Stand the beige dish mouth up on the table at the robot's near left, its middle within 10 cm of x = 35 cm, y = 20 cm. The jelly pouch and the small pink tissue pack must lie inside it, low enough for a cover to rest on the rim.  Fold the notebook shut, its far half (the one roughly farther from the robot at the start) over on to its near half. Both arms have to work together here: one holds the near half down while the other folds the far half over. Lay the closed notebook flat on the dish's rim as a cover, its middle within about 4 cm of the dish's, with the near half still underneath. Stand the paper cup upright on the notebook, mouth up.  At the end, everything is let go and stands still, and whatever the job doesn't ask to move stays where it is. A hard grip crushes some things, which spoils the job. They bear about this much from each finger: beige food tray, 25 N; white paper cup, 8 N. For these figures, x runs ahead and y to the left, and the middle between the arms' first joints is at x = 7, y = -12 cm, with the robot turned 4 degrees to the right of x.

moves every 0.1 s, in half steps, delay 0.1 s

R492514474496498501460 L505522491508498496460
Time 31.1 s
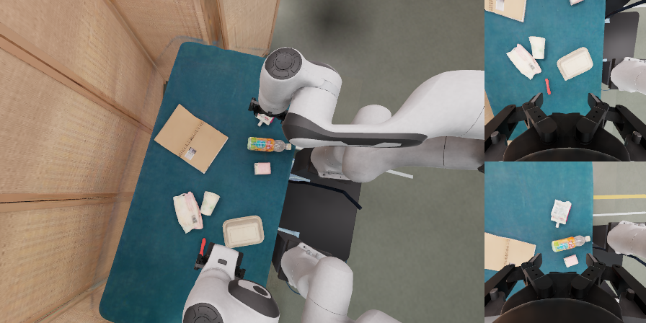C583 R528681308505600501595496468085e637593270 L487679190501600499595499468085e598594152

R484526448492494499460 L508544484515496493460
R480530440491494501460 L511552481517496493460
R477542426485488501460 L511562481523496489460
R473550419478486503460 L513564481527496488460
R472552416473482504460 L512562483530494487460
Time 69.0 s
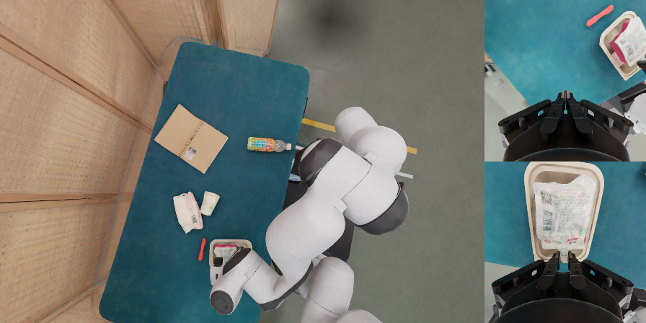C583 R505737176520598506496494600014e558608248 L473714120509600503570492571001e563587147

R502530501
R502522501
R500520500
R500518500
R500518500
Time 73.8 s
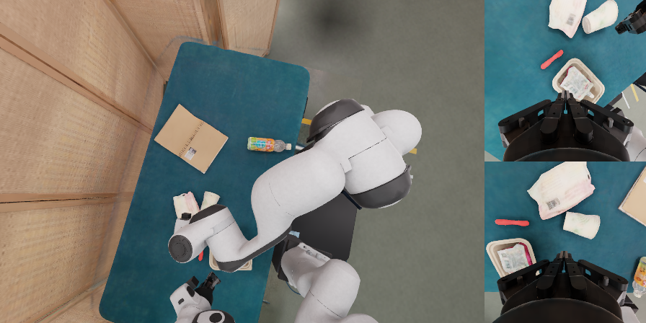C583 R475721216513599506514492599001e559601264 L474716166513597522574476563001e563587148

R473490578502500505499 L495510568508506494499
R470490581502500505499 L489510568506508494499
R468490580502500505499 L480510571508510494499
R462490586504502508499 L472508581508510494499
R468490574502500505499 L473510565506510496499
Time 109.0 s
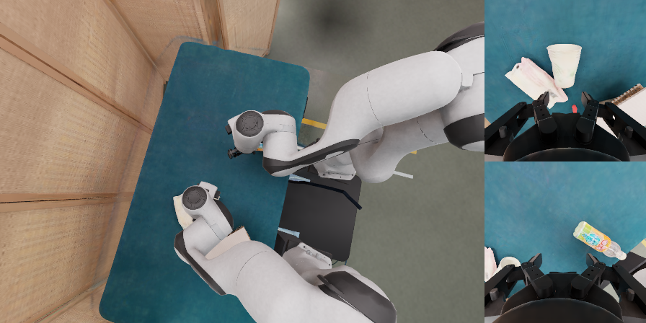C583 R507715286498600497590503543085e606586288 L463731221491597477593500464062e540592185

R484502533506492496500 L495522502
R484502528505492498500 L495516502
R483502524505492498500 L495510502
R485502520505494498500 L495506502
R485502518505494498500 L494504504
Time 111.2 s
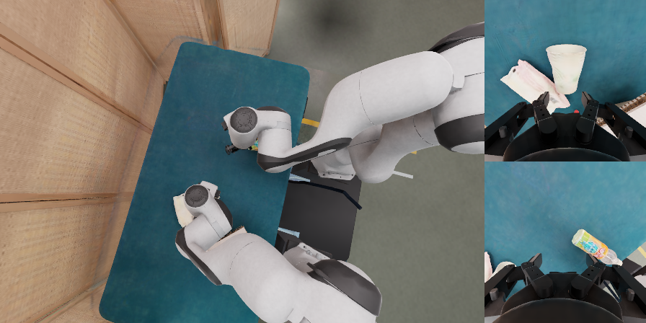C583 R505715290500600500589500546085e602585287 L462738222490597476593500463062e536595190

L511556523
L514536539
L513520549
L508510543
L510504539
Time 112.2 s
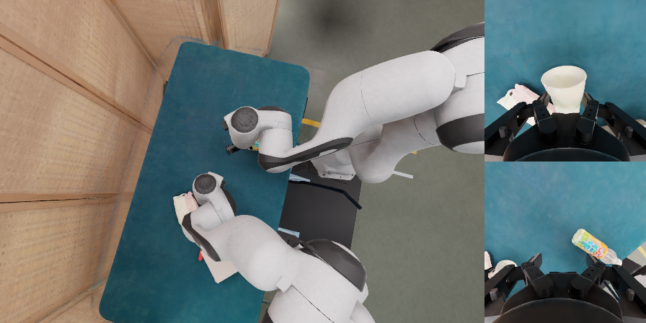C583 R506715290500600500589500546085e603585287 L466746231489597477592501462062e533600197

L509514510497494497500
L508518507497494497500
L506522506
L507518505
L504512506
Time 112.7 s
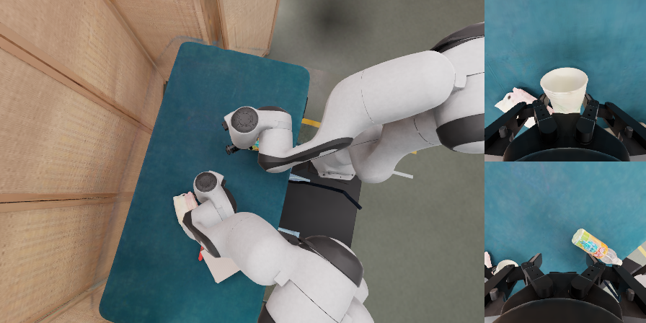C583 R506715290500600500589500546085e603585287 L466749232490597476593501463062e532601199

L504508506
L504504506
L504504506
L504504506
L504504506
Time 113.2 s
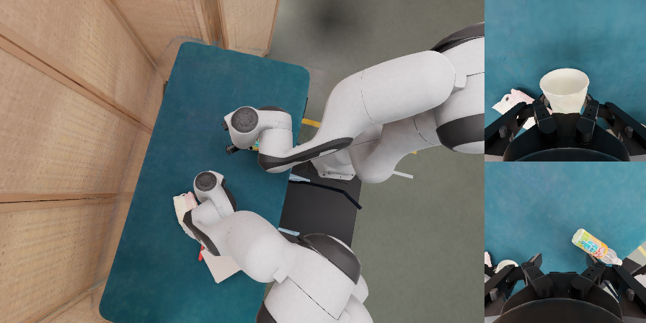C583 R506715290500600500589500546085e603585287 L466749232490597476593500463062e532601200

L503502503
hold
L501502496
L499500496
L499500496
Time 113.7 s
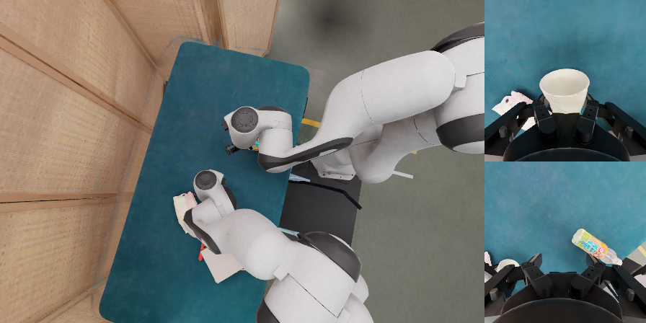C583 R506715290500600500589500546085e603585287 L467750233491597476593500464062e532602200

L499500496
L499500496
L499500496
L499500496
hold
hold
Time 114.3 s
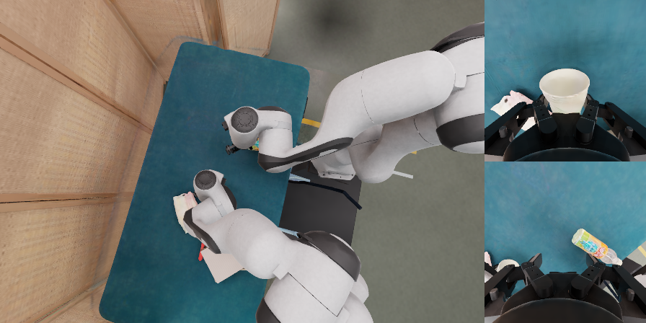C583 R506715290500600500589500546085e603585287 L467750233491597475594500465062e532602201

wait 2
L501496503
L501496503
L501472503
L501448503
L501408503507502498500
L502376501512502496500
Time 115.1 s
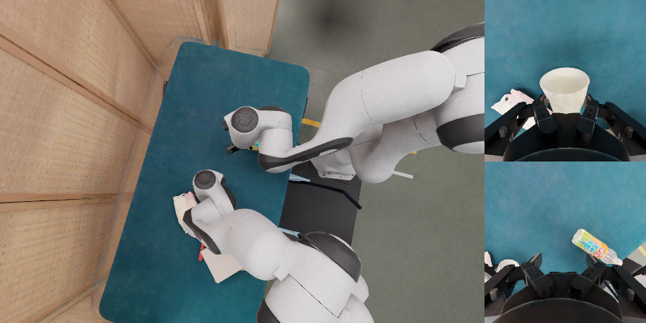C583 R505715290500600500589500546085e603585287 L466748233491596475594499465062e533601199

L505364498525504490500
L511366493537506483500
L519380477545506480500
L527392465550506479500
L537408449550508479500
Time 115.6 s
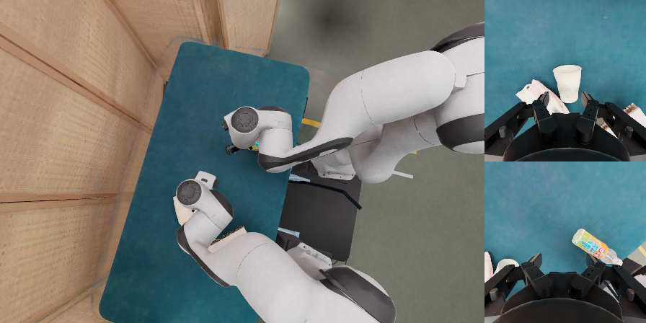C583 R505715290500600500589500546085e603585287 L465727235499600492594499465062e540592185

L544416441551508480500
L549432430551508482500
L551444420551508482500
L553460413552508484500
L555472409552506484500
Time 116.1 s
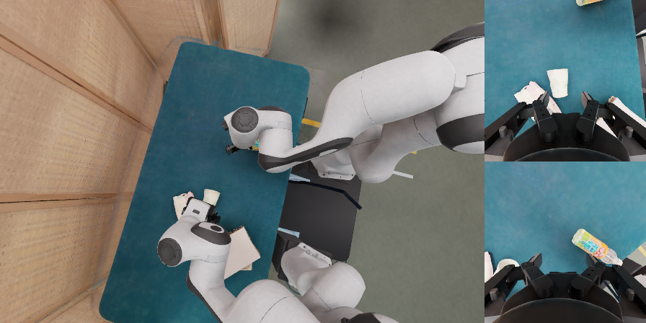C583 R505715290500600500589500546085e603585287 L470715225513596523592497462062e549587169

L555478409552506484500
L554482411552506484500
L551482414553506487500
L550482416553504487500
L548484417553502487500
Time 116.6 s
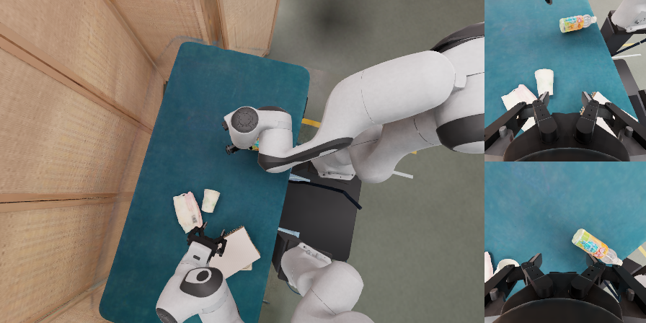C583 R505715290500600500589500546085e603585287 L478711208526582552591497459062e554586159

L548486417553502487500
L543488418553502487500
L541494417551502486500
L536504415551502486500
L530512413548502485500
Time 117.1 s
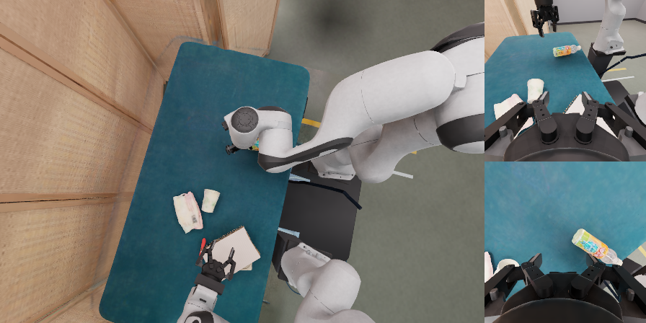C583 R505715290500600500589500546085e603585287 L487707193533556576591502459062e550587155

L517520434533504490500
L510538446522504493500
L508548458514504496500
L510548465512504496500
L510546465510502497500
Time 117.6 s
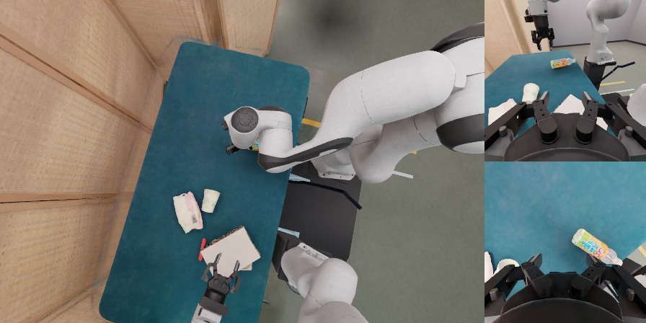C583 R505715290500600500589500546085e603585287 L491710183536539584591505459062e535591161

L507534475507502498500
L503532484
L501528492
L499526497
L501526498
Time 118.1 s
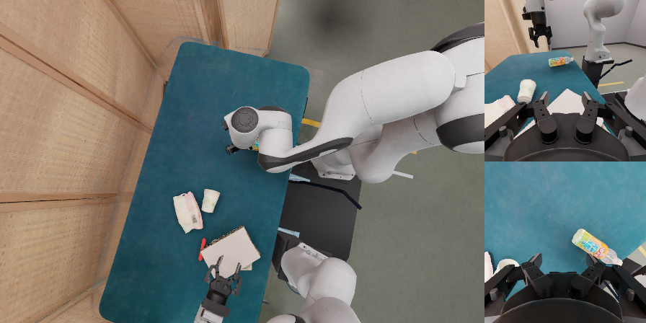C583 R505715290500600500589500546085e603585287 L492715179537537585591505458062e526595164

L501526496
L501528496
L501524496
L501520496
L501514496
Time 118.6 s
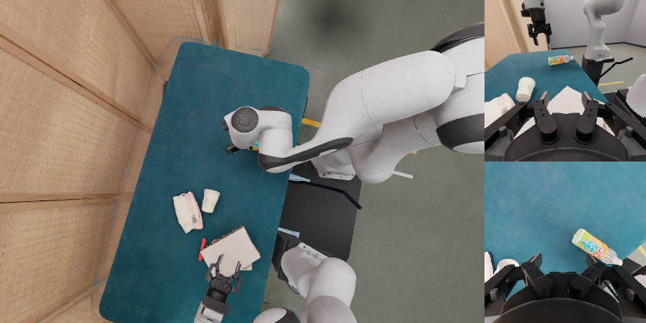C583 R505715290500600500589500546085e603585287 L492719180538537585591505458062e522597166

L501510496
L501506496
L501506496
L501504496
L501504498
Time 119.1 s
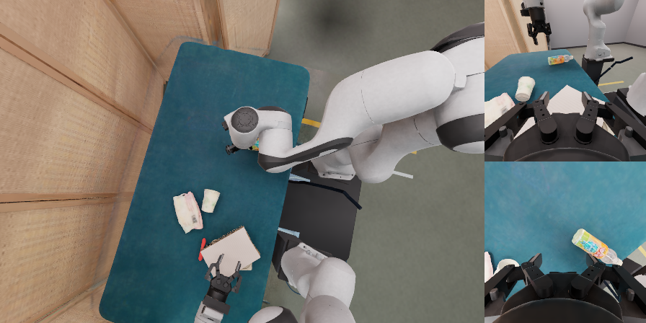C583 R505715290500600500589500546085e603585287 L492720179538537585591505458062e521598166

hold
hold
hold
hold
hold
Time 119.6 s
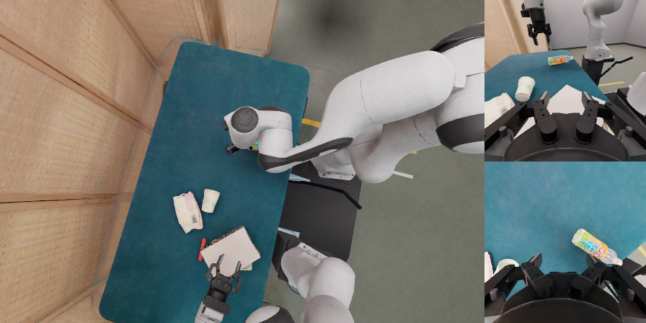C583 R505715290500600500589500546085e603585287 L492720179537536585591506458062e521598166

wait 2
L488496523489498501500
L474494546480498504500
L465494564465498509500
L464490574454498512500
L469484578449496514500
L474478576448492516500
L480476569449492518500
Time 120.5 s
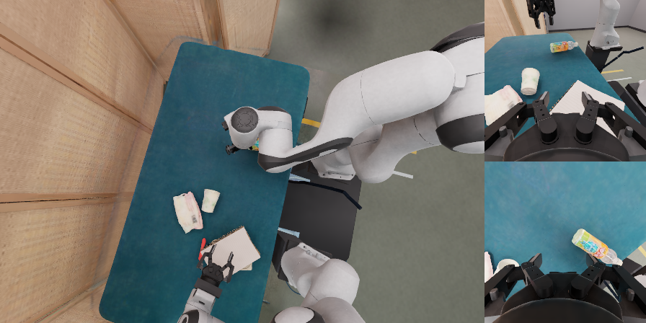C583 R505715290500600500589500546085e603585287 L484722189536556575590500456062e531593167

L482478564449492518500
L481480561449492518500
L480482559449490518500
L478486558449490520500
L476488557448490522500
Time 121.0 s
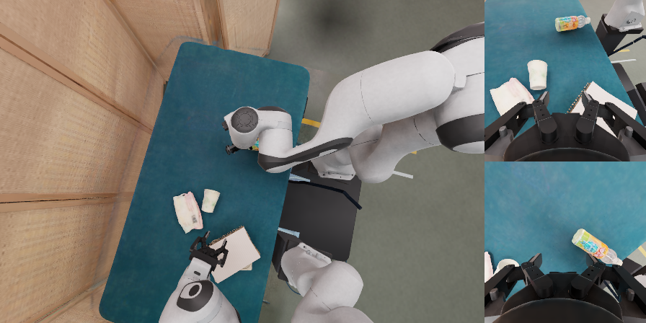C583 R505715290500600500589500546085e603585287 L478719201528580553591495459062e546587163

L474488557448490522500
L470488555450490523500
L466488556449490525500
L460488556451490525500
L454492558450490527500
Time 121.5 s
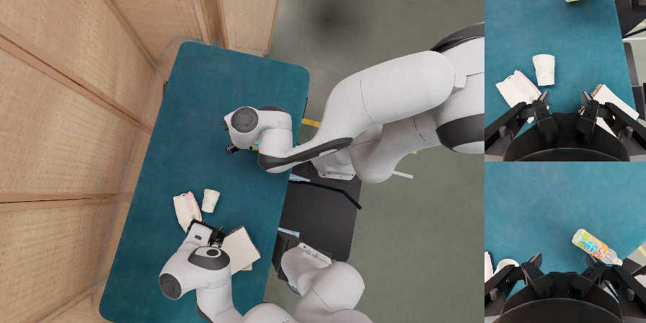C583 R505715290500600500589500546085e603585287 L474719212518595525593492463062e550586165

L449498561452490528500
L448518558452490528500
L449532556452490528500
L455550544455490527500
L463558534460492524500
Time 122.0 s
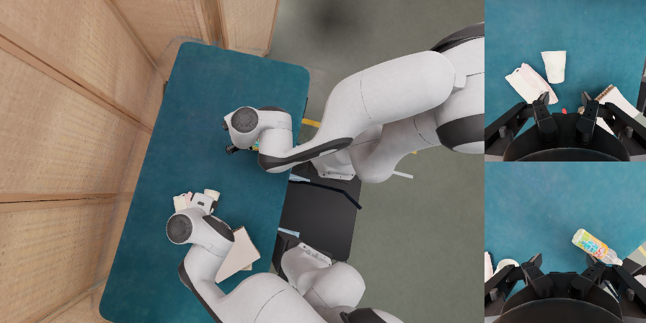C583 R505715290500600500589500546085e603585287 L468720221504600494595494469062e547588173

L470556526467492522500
L474546519479494518500
L478534516489496513500
L481522512496496511500
L481514512501498511500
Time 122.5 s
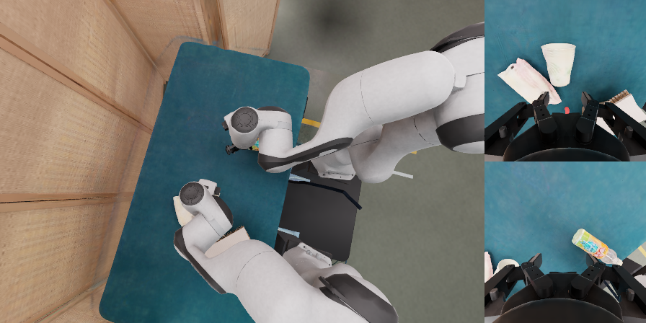C583 R505715290500600500589500546085e603585287 L466730223498597475596495472062e539592184

L483512513502498511500
L482512515502500511500
L485512514502500511500
L485512514503500510500
L484506516503500510500
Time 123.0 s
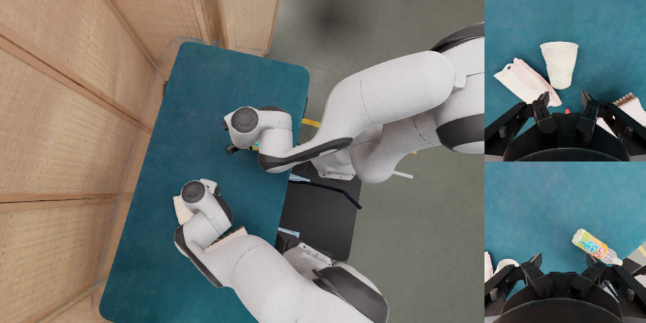C583 R505715290500600500589500546085e603585287 L466734222497596474596495473062e537593187

L484500516503498510500
L484496516505498510500
L484492516505500510500
L486492516505500510500
L487492514505500510500
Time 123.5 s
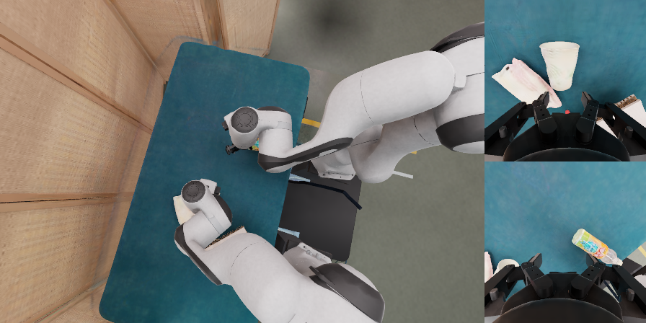C583 R505715290500600500589500546085e603585287 L466735223497596473596496473062e536594188

L490494511504500508500
L495494507
L499496504
L502496501
L501496498
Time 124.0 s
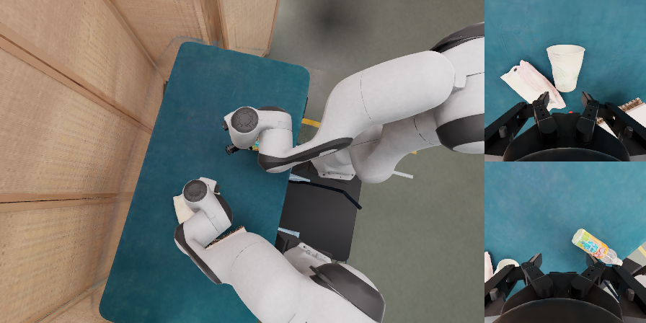C583 R505715290500600500589500546085e603585287 L464735225493597475596500473062e537594188

L501496496
L501496496
L503496499
L503498499
L504498499
L504500499
L503500497
L503500497
L503500497
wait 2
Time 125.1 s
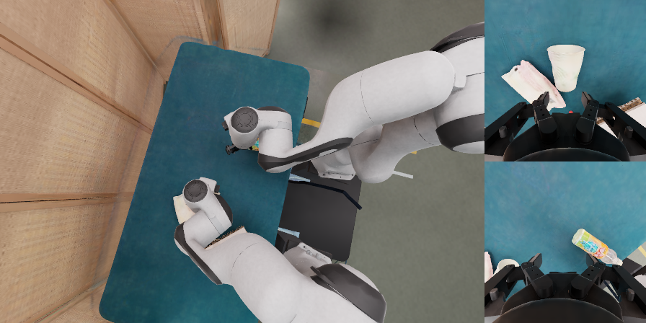C583 R505715290500600500589500546085e603585287 L464734224493597475596500473062e537594188

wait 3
L500522500
L501542498
L500560500
L496574505
L496572518
L497564528
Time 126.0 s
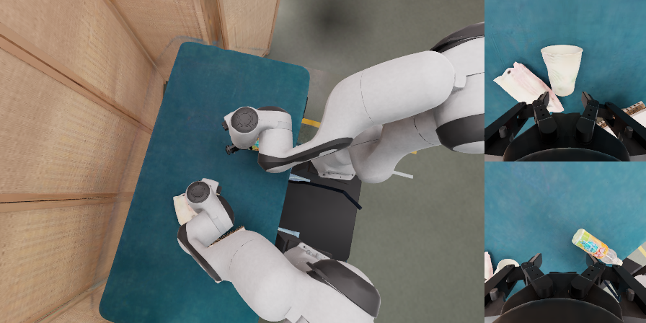C583 R505715290500600500589500546085e603585287 L466740224494597476596499472062e535595190

L498546542
L498532550
L496522554
L494516542
L494516536
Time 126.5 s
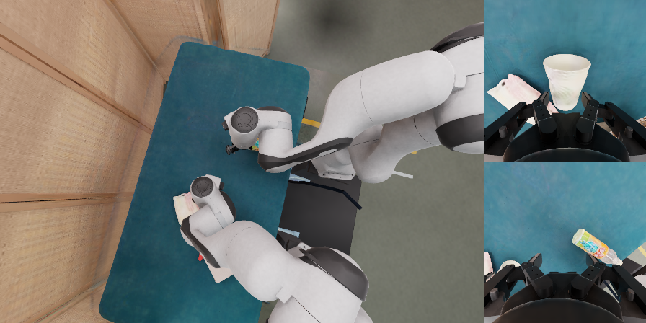C583 R505715290500600500589500546085e603585287 L467745228493597476596500471062e533598194

L496516530
L498516531
L498516529
L498516529
L500514530
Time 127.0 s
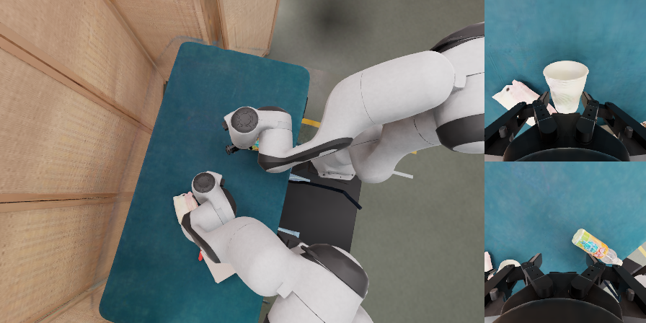C583 R505715290500600500589500546085e603585287 L467745232492597476596501471062e533599195

L498514525498494499500
L497514522496494499500
L496514518497494497500
L497514514497496497500
L497514514497496497500
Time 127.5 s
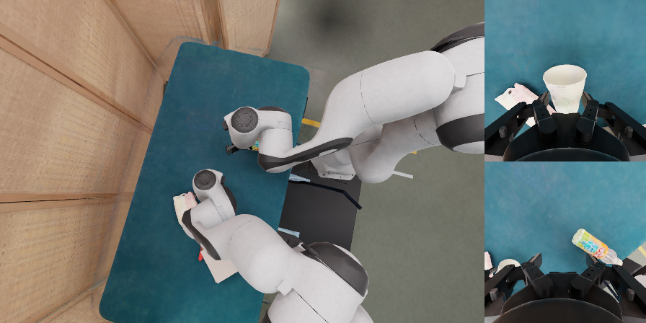C583 R505715290500600500589500546085e603585287 L468745234492597476596501471062e533599196

L498514512
L498514512
L497512509
L498508506
L497504501
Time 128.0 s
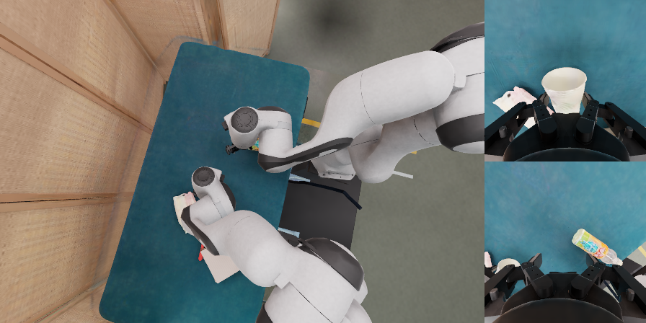C583 R505715290500600500589500546085e603585287 L467746235493596475596499472062e532600198

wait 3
L500508500
L500514500
L500518500
L500524500
L500522500
L500520500
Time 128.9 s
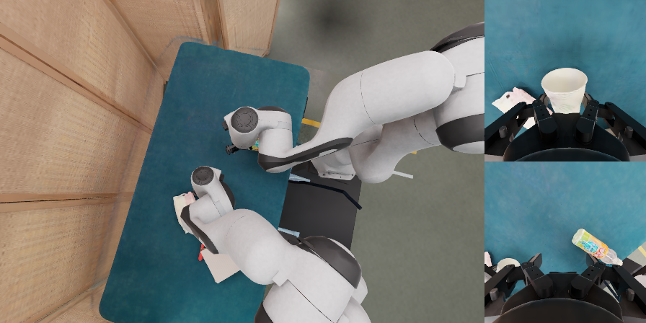C583 R505715290500600500589500546085e603585287 L467747235494596474596499473062e531601199

L500518500
L500516500
L500516500
L500514500
L499512502
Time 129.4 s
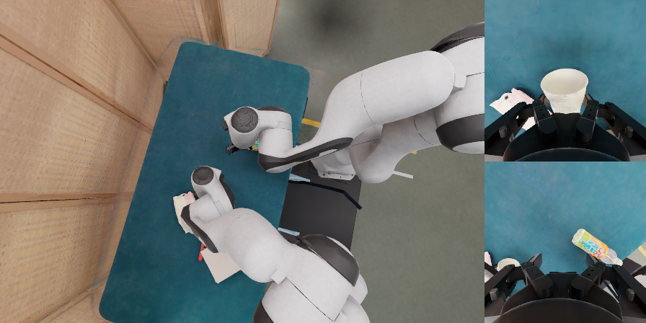C583 R505715290500600500589500546085e603585287 L467748235494596474596499473062e531602199

L499512502
L499510502
L499510502
L499484502
L499460502
L499424502
L501392498
L505400493
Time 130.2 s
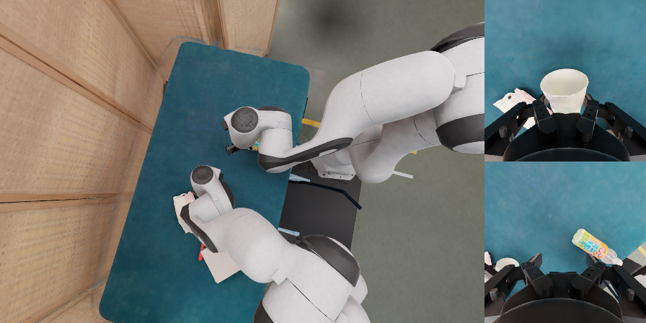C583 R505715290500600500589500546085e603585287 L467746236493596474596499473062e531601199

L508422490
L511452487
L516476484
L517486482
L516488484
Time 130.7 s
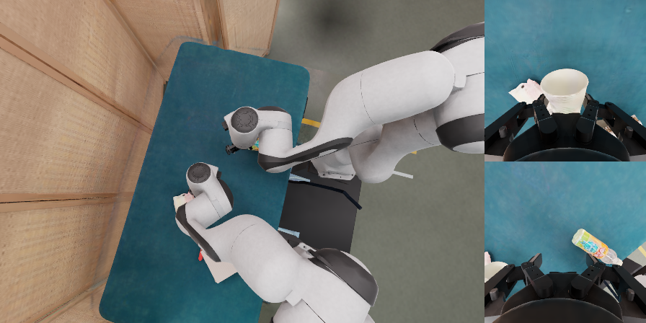C583 R505715290500600500589500546085e603585287 L466736237493596475597500474062e535597194

L510486489
L506486496
L501490498
L499496502
hold
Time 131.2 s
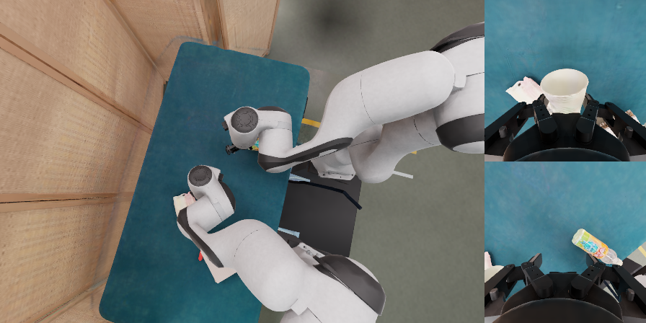C583 R505715290500600500589500546085e603585287 L467734235493597475596499472062e537595192

L497504501
L497506501
L497506501
L497506501
L497506501
L497506501
L497504501
L497504503
L497502503
L496500505
